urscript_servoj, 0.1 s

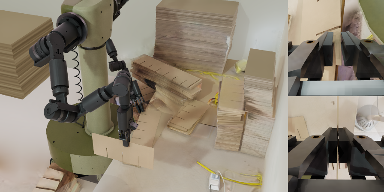R joints -55 47 84 -101 51 128 15, 404 -480 350, 0 0 -100, 0 -100 0, 1. L joints -47 -88 120 -89 20 4 57, 224 184 17, 57 -47 -67, -80 -12 -59, 11. Camera 873 -1534 1388, -28 78 -56, 94 34 0
servoj([-0.9524, 0.8245, 1.4725, -1.7554, 0.8884, 2.2407, 0.2556]) # right
rq_move(251) # right
servoj([-0.8200, -1.5334, 2.0915, -1.5477, 0.3512, 0.0687, 1.0001]) # left
rq_move(217) # left

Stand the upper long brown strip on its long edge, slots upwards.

rq_move(255) # right
servoj([-0.8184, -1.5328, 2.0909, -1.5489, 0.3505, 0.0703, 0.9964]) # left
rq_move(255) # left
